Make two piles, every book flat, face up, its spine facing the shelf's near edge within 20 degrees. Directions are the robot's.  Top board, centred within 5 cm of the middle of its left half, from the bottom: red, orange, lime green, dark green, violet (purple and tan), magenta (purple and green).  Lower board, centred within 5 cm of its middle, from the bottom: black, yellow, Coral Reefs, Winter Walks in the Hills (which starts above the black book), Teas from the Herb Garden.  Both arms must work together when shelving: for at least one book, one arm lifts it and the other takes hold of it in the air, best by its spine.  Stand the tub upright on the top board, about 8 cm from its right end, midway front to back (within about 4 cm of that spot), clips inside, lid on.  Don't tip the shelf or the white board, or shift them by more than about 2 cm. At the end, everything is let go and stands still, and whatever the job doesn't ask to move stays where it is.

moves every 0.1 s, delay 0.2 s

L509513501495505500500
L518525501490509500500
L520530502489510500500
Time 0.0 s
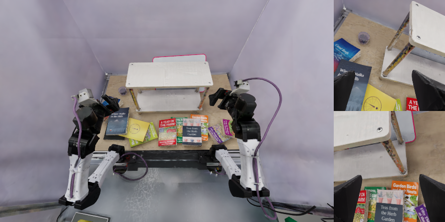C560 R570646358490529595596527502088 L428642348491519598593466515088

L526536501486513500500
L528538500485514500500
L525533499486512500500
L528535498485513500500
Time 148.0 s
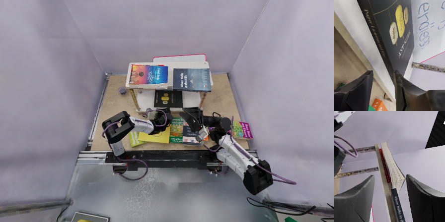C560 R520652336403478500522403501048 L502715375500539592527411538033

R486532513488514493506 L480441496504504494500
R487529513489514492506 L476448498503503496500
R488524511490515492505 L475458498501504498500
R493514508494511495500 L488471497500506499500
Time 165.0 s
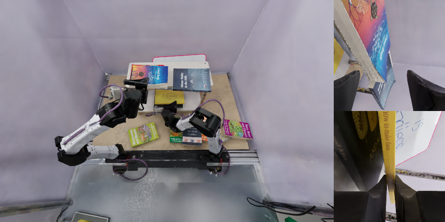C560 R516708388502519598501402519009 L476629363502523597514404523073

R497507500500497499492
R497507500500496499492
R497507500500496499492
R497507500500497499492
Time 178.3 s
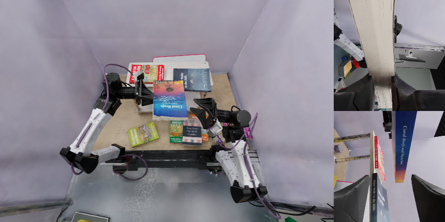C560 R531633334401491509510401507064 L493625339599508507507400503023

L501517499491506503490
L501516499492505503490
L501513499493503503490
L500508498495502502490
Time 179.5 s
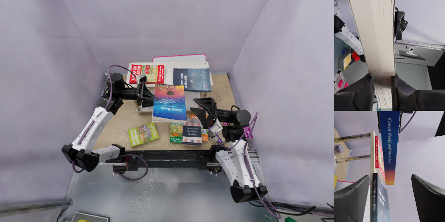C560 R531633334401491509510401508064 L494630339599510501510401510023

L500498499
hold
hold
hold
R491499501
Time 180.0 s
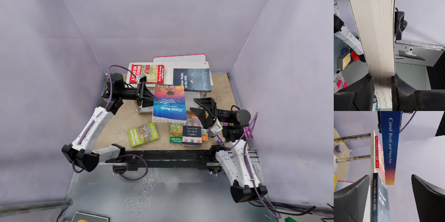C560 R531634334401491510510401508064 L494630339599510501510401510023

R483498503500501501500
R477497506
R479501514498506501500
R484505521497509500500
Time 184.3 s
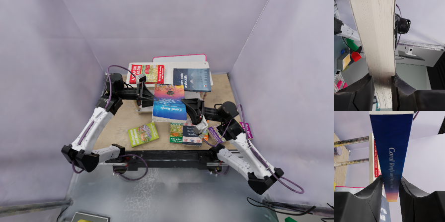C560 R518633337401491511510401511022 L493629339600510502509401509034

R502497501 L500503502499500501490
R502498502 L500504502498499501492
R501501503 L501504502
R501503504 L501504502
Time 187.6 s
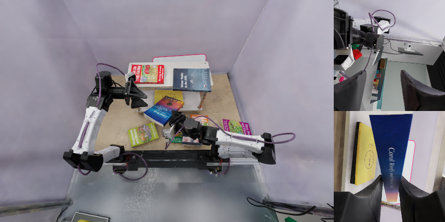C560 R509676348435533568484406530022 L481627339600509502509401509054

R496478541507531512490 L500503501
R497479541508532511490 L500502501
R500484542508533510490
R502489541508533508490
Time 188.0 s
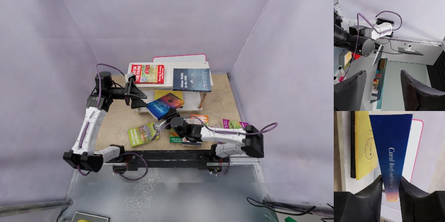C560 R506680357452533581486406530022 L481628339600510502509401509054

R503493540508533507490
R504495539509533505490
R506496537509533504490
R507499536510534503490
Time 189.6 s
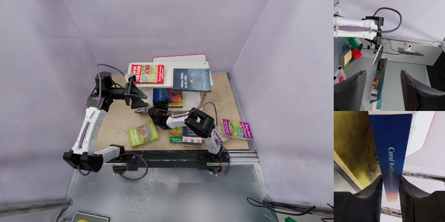C560 R502702388511519598502402519022 L481628339599510502510401510054

R511507500501505498490
R511510501500505497490
R511511501500504497490
R511510500499504497490
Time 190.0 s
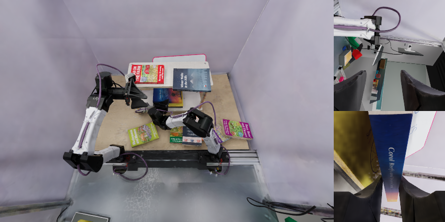C560 R502703388511517598503402517022 L481628339599510502510401510054

R511509499499504497490
R511509499498504497490
R511509499498504497490
R511509499498504497490
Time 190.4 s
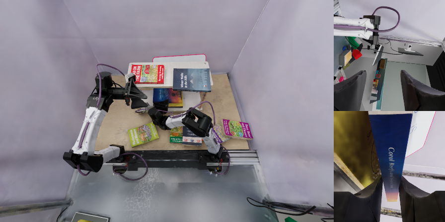C560 R502704389512517598503401516022 L481628339599510502510401510054

R510509499498503497490
R510509498498503497490
R509508498499503497490
R508507498499503497490
R507506499499503498490
R505505499
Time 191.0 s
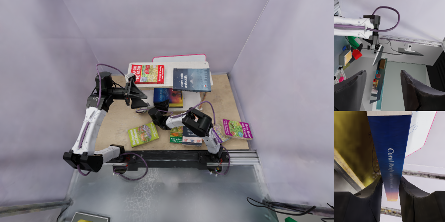C560 R503705389513517598502401517022 L481628339599510502510401510054

R504504499
R502504499
R501503499
R500503500
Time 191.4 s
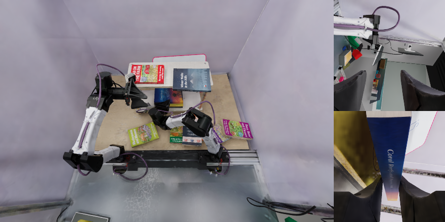C560 R504705388515517597501402517022 L481628339599510502510401510054

R500503500
R500502500
hold
hold
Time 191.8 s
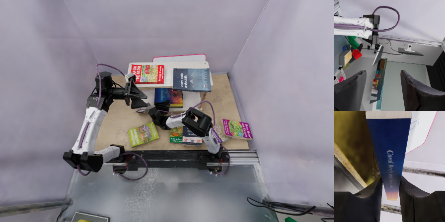C560 R505705388516517597501401517022 L481628339599510502510401510054

hold
R499501502494499500505 L494503505500493503500
R499501504489499500500 L488506510501486505500
R498501505484498501514 L483509514501479507500
R497498507481496501509 L479508515503475508500
R496496508478495502522 L478508513503475508500
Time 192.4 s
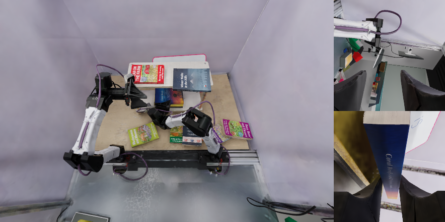C560 R506707388519520596501402521024 L479630341599512508511401511054

R491491507478493504515 L477511514502475509500
R489492496482492504512 L476514517500474509500
R488498484486491503500 L475515518500474509500
R487498475490491503500 L474515518500474509500
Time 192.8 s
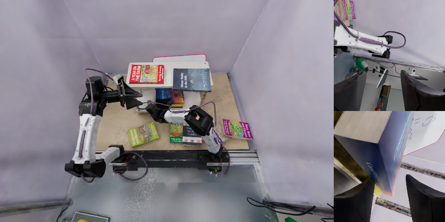C560 R508707390523534591503406534047 L473631344593519532516402511054

R486499469491490501500 L472514517501474509500
R486504469492490500500 L471513517501474510500
R484510469492490499500 L469513517501474510500
R483512462493490500500 L468513517500473510500
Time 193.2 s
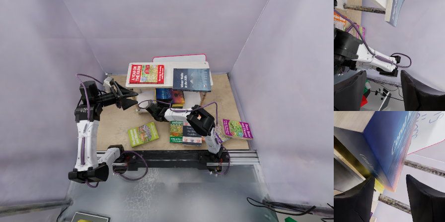C560 R509707387523538589507408538047 L464636350578527557522404516054

R483514454492490500500 L466513517500473510500
R487496455494490501500 L466512516500474510500
R491475459497491502500 L466511516501475509500
R496466469499492503500 L472508513501480508500
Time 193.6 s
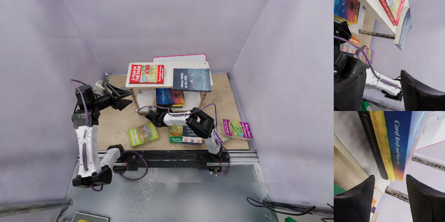C560 R508712378522541589503409541047 L457639353562533572526406521054

R501452477501493504508 L473507511501481507500
R504447480502493503508 L473505511502482507500
R506445481502492501506 L471505511502481507500
R508444480502491500505 L470504510502481507500
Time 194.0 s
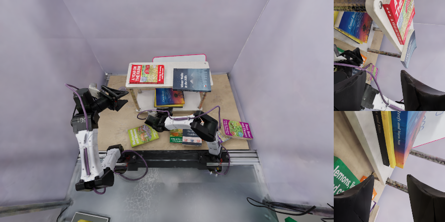C560 R510704369519541589504409541055 L449642356543537583529408526054

R509444480502490499505 L469503510502481507500
R510445480502490498500 L469502510503481507500
R511446480502490497505 L468503510503480507500
R511447480502490496505 L468501510503480507500
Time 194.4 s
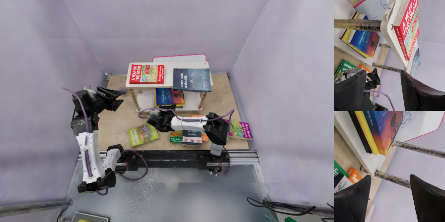C560 R514692366516538591507407537060 L442644358529539588530410531054

R512449480502490496500 L467498511504480507500
R514449481502489495505 L465496511505480507500
R515448482502489495500 L464496511505480507500
R515448483502489495500 L464494510506479508500
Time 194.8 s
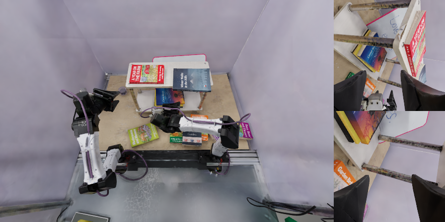C560 R519679362513534593507406534065 L435647359512542590530412537054

R516448486502490495505 L464493510506480508500
R515447489501490495505 L464492510507480508500
R514445491502490496500 L464492510507480507500
R514441495502490498500 L472490508507484506500
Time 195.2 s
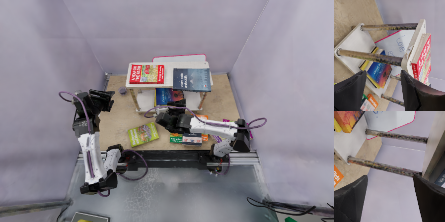C560 R527666358510531595505405530073 L426650361493543590530415543054

R516441498502491498500 L480487506507488504500
R515444500501491498500 L487485504507492503500
R510456500500491497500 L492485504507495501500
R507463500500491497500 L494485504507496501500
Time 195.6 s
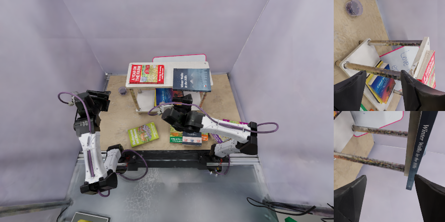C560 R531653357507528596505404528073 L420651362482543589529416546054

R504468500499491497500 L495485504507497501500
R503469501499490498500 L497487503506498501500
R502469501499490499500 L497490502504499500500
R501473500499490499500 L499495501
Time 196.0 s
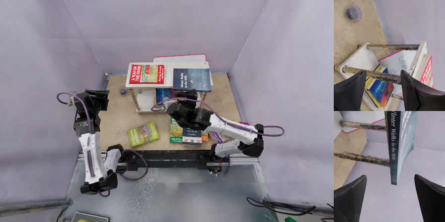C560 R536645359508526596504403526073 L419649363478540589529415545054

R498475499498489500500 L500498501
R496477499498489500500
R496478499498489501500
R496479499498489501500
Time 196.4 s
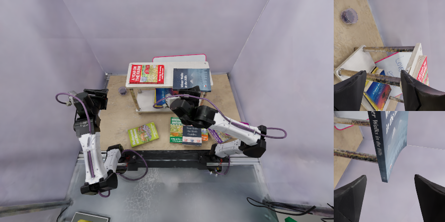C560 R539640360510525596503403525073 L418648363478537590529414542054

R496479498498489501500
R495481498499488501500
R494483497499488501500
R493486497499489501500
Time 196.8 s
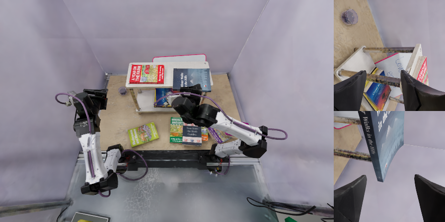C560 R540638361510525596503403525073 L418648363477537590528414542054

R491487497499489502500
R489489497498489502500
R489489498498489501500
R490489498499490502500
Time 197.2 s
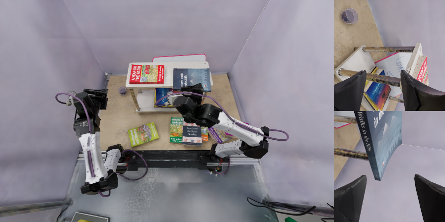C560 R541637360509525596502403525073 L418648363478537590528414543054

R492490498500492501500
R494494499500494501500
R494497499500496499500
R495500500
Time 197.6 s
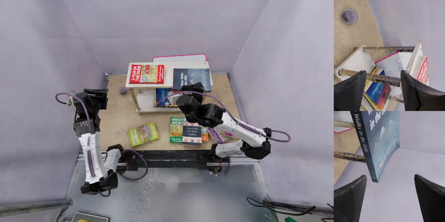C560 R540635360502526597503403526073 L418648363478537590528414543054

R497501500
hold
hold
hold
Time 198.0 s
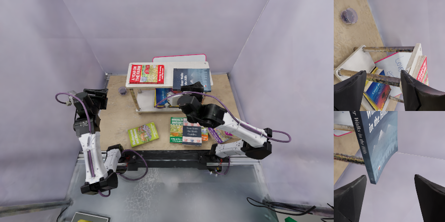C560 R539634360499526597501403526073 L418647363478537590528414542054

hold
hold
hold
hold
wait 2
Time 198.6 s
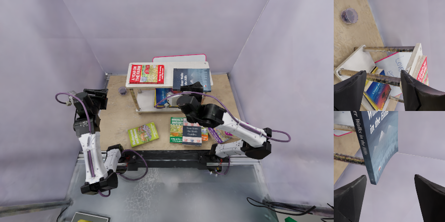C560 R538634360499526596501404526073 L418648363478537590528414543054

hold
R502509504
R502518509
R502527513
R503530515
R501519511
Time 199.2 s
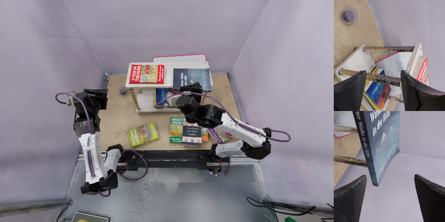C560 R538638361501526597501403526073 L418648363478537590528414543054

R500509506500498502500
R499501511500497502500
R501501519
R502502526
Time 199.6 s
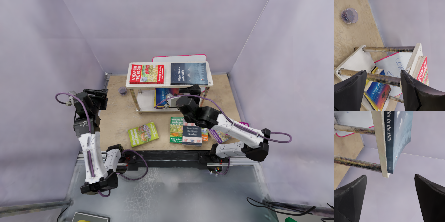C560 R538643364501526597501403526073 L418648363478537590528414543054

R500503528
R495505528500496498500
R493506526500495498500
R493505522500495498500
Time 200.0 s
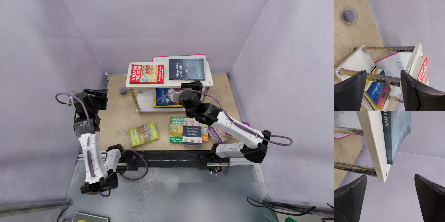C560 R540642372503525597504403525073 L418648363478537590528414543054

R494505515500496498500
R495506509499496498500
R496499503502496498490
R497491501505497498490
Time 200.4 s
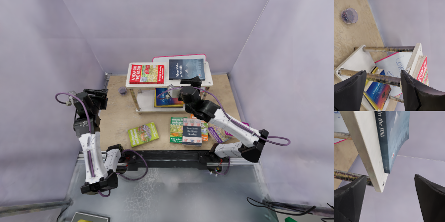C560 R539642376501525597503403524073 L418648363478537590528414543054

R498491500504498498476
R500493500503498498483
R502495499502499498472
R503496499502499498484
